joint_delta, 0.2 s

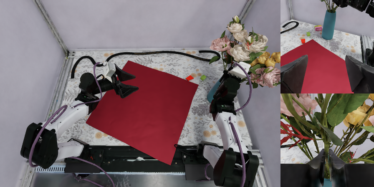R joints -11 59 35 28 24 -4, 343 -437 295, 83 -56 7, -56 -83 4, 4. L joints -24 73 42 41 51 -16, 275 38 308, 26 -96 12, -96 -25 13, 69. Camera -152 -15 950, 49 3 -87, 2 -100 -3

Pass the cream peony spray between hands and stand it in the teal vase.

R494553422655490499496 L500500500500500500501
